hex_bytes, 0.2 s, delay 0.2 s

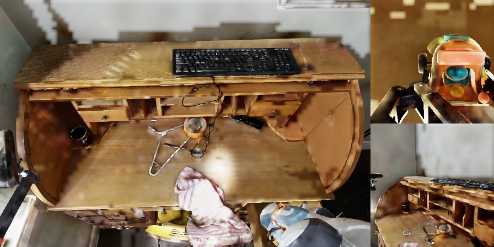R 427 994 103, 0 100 0, -100 0 -4, 70. Camera 1082, 0 82 57, 100 0 0

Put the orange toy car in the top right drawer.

7FB7FD854800800800AA3
